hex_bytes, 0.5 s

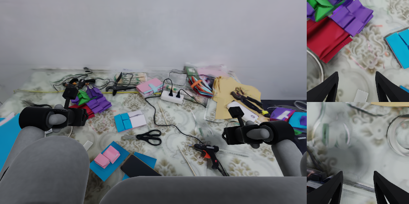R 330 571 355, -6 87 49, 99 0 13, 42. L -308 509 411, 6 76 65, 100 0 -9, 50. Base. Camera 654, 0 72 70, 100 -1 0

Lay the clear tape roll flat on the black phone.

874B3B86B7187C997188A8008008008008008006C6800800800
